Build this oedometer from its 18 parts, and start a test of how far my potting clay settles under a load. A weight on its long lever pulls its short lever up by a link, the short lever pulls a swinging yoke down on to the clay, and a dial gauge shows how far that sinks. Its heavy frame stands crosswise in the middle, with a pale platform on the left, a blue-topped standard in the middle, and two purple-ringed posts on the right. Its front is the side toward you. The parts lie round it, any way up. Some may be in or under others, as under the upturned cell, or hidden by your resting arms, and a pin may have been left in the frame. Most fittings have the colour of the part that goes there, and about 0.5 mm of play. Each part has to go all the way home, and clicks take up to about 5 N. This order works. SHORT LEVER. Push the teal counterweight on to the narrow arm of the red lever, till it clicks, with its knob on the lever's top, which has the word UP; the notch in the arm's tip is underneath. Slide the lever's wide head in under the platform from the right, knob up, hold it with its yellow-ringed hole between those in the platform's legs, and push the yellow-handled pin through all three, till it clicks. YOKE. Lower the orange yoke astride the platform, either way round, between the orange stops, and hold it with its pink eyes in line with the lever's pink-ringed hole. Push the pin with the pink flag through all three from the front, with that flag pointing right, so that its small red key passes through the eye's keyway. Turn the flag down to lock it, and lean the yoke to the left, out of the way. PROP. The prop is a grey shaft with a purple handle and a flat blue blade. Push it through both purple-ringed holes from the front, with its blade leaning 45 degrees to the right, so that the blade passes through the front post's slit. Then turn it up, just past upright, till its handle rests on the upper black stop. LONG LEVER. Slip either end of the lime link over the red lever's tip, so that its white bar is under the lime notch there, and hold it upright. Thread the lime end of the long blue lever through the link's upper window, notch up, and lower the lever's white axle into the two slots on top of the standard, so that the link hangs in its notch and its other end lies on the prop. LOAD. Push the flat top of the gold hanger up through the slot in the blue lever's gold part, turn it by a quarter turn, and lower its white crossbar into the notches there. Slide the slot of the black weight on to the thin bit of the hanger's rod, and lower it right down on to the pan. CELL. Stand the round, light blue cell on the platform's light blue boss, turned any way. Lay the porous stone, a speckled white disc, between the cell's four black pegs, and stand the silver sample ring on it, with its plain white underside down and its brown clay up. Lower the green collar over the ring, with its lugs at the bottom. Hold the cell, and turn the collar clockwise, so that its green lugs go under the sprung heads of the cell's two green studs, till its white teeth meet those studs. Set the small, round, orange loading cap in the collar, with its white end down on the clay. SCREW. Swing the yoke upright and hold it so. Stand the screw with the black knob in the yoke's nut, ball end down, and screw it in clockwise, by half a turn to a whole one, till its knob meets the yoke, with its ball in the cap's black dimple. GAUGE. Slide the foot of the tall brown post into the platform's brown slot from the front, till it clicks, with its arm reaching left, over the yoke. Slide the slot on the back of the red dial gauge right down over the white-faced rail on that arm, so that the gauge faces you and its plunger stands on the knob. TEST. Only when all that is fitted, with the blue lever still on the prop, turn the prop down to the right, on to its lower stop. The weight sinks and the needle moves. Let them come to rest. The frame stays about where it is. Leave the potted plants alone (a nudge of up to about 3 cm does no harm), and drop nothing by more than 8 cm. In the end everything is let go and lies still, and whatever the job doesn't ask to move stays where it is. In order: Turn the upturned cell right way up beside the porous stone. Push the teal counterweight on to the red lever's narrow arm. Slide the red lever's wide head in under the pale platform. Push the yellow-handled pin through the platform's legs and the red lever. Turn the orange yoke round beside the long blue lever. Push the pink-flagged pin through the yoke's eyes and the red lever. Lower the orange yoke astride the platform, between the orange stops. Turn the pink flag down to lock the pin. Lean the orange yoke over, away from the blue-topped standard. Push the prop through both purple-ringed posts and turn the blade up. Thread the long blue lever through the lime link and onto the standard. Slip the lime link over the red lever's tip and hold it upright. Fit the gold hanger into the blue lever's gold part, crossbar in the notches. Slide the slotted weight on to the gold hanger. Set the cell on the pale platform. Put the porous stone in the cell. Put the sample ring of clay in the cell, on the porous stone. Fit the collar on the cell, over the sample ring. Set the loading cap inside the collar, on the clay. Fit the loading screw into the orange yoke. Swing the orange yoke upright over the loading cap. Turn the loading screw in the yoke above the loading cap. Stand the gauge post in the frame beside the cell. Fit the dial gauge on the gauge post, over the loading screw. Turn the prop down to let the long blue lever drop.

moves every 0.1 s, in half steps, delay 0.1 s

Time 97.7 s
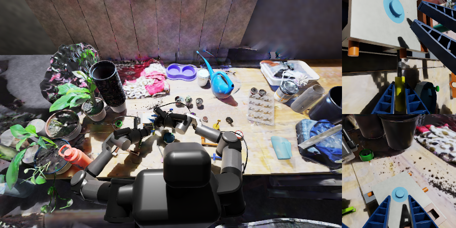C559 R468766402423550540546500589027e575721336 L474779382559562552571430503014e400732290

hold
hold
hold
R491504504
R483508507
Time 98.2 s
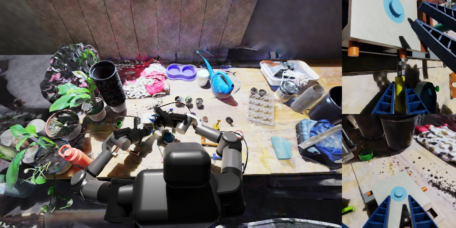C559 R468766402423550540546500589027e575721336 L474779382559562552571430503014e400732289

R481510506 L500500502502498500490
R484506503 L500502502
R488508502 L500500500
R488508502
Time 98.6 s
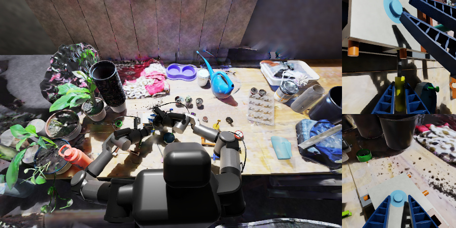C559 R465768404423550540546500589027e572721337 L474779382558561553571430503014e400732289

R492508501
R492506501
R490508502
R490508502
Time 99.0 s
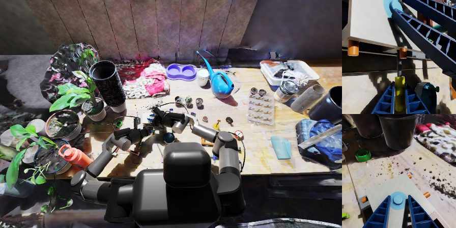C559 R464769404423550540546500589027e570721337 L474779382558561553571430503014e400732289

R494504499500500500473
R498502498500500500473
R500502500500500500485
R500502500500500500484
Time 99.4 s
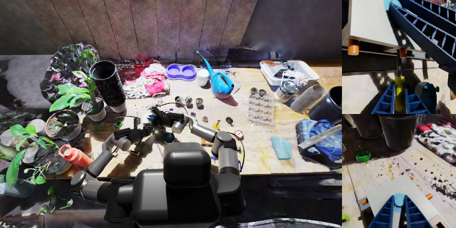C559 R463770404423549540546500589016e569722337 L474779382558561553571430503014e400732289

R500502500500500500484
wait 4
L498500502
hold
R500502498 L499500506
R498502498 L499500508
R497504496 L498498509
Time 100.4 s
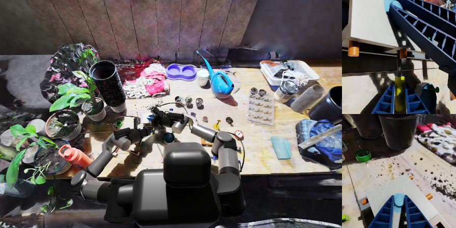C559 R463770404423549540546500589016e569722337 L474779383558561553571429503014e400732289

R497504494 L498498509
R495504495 L498498509
R495504493 L498498509
R495504493 L496498513
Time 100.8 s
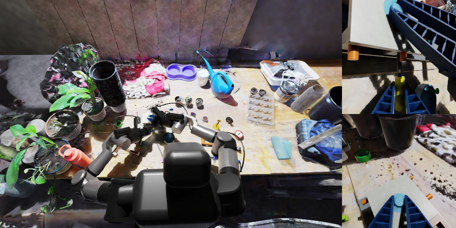C559 R463770404423549541547499589016e569722337 L474779383559561553571429504014e400732290

R497504492 L497498517
R497504494 L497498519
R497504494 L497498519
R497504494 L497498519
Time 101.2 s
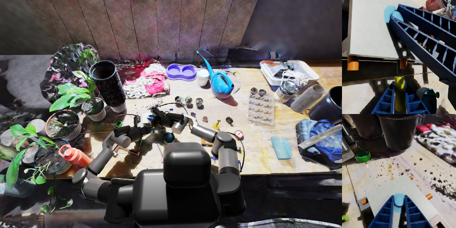C559 R463770404423549541547499588016e569722337 L474779386559561553571429504014e401732292

R497504494 L497498519
R497504494 L497498519
R497504494 L497498519
R497504494 L497498519
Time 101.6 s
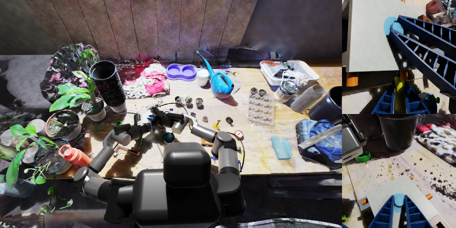C559 R463770404423549541547499589016e569722337 L474779389559561553571429504014e402732294

R497504494 L497498517
R497504494 L498498511
R497504494 L498498511
R497504494 L498498511
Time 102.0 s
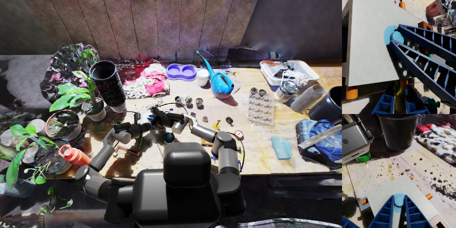C559 R463770404423549541547499588016e569722337 L474779391559561553571429504014e403732296

R497504494 L498498513
R497504494 L498498513
R497504494 L498498509
R497504494 L499498506
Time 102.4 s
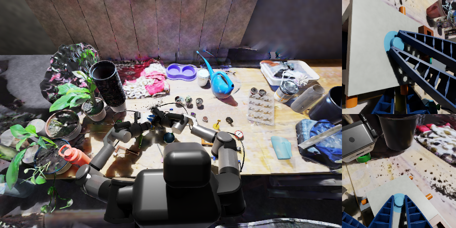C559 R463770404423549541547499588016e569722337 L474779392559561553571429504014e403732297

R497504494 L499498506
R497504494 L497498507
R497504494 L497498507
R497504494 L499498506
R497504494 L499498506
R497504494 L497498507
R500502498 L498498502
R502502500 L500500498
R500502500500500498514
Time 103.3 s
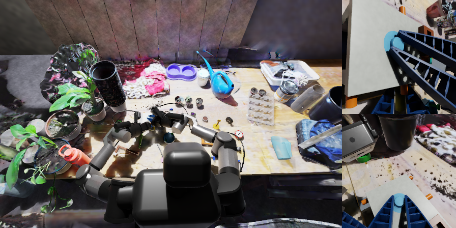C559 R463770404423549541546500589016e569722337 L474779392559561553571429504014e403732297

R500502500500500498511
R500502500500500498508
hold
hold
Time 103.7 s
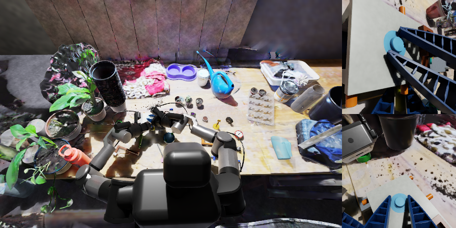C559 R463770404423550541547500589025e569722337 L474779392558561553571429503014e403733297

hold
R509496496
R517492491
R534480486 L500500502500500500514
R545472479 L500500502500500500511
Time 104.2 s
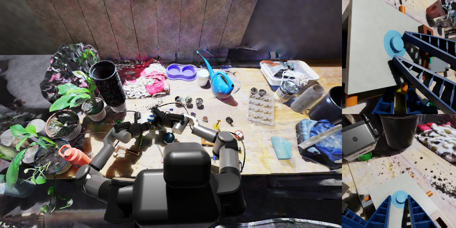C559 R465769403423550540546499589025e571722337 L474779392558561553571430503015e403732297

R531480490 L493494497500500500507
R510492500 L488486490
R505450505480514500500 L476476478
R505404505461528499500 L468470469
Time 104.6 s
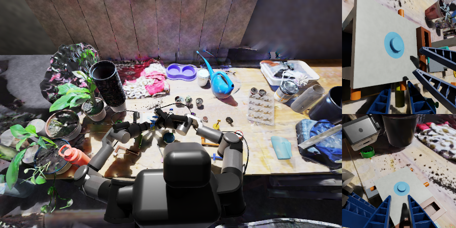C559 R470767399425553539548503588025e577720336 L472776391559561554571429503024e401730296

R506368511463532499500 L478434468513508514500
R516378507463532497500 L492402467525518528500
R541398503463534499500 L472398469532524533500
R563416501465538498500 L440416470533524535500
